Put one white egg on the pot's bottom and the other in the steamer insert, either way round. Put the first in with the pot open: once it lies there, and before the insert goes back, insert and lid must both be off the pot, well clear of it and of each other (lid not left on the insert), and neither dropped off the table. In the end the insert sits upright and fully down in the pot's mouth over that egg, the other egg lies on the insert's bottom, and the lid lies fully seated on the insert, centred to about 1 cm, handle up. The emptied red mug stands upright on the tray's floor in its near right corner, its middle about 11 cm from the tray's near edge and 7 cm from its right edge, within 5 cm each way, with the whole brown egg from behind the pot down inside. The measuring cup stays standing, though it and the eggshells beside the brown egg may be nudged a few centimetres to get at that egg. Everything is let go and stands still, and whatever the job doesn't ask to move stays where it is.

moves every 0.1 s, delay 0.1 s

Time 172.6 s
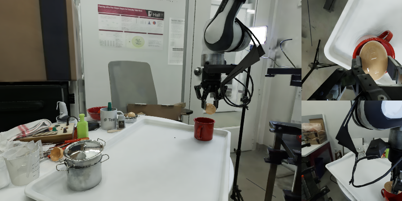C511 R563548436501600496400501490043e605396374

R484506519504497501490
R483504519505497502490
R483504520505497502490
R483504519505497501490
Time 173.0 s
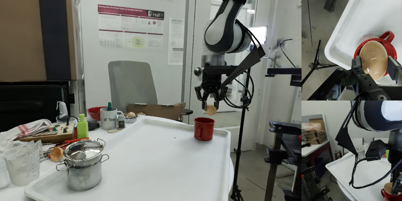C511 R563548436501600497400501490043e605397375

R485504516503497501490
R489504512
R493502508
R498501504
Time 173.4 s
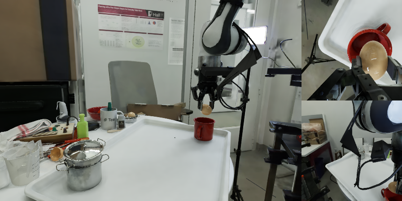C511 R559549440500600500401500487043e604398376

hold
R501498498
R501497498
R502497498
R502497498
R501497498
R502497498
R501497498
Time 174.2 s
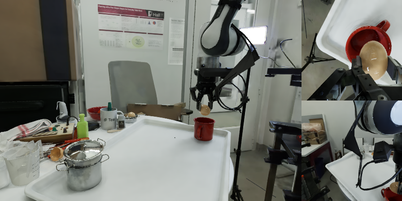C511 R558550441500600500401500487043e603399377

R502497498
R501504498
R501511498
R501522499
R501532501
R500539502
R499541503
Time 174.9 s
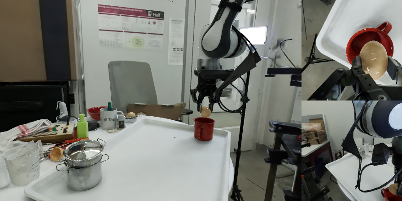C511 R559553440500600500401500487043e603401379

R497534504
R496529506
R495524507
R495522507
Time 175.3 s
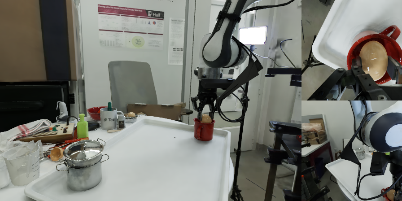C511 R560561440500600499401500487043e600405383

R496521506
R496519506
R497518505
R497518506
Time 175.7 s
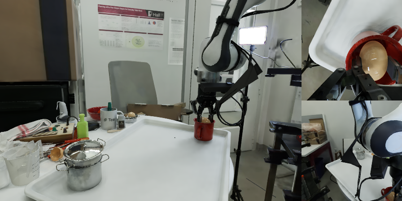C511 R559564440500600499401499487043e599408384

R497519505
R497516505
R497514505
R497511505
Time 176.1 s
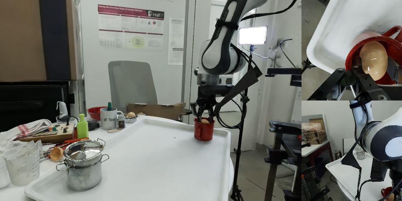C511 R559567440500600499401499487043e599409385

R497510505
R497509505
R498509505
R498509504
